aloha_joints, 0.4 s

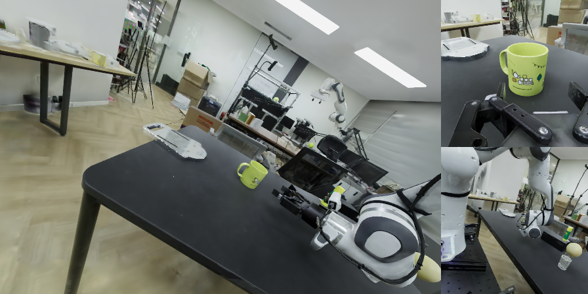R joints 5 47 -2 -117 128 109 14, 640 211 78, 60 78 -18, 80 -60 0, 84. Camera 120 479 306, 93 2 -36, 20 -85 48
[0.086, 0.824, -0.028, -2.036, 2.225, 1.909, 0.247, 1.00]

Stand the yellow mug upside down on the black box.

[0.121, 0.881, -0.007, -1.942, 2.266, 1.955, 0.258, 1.00]
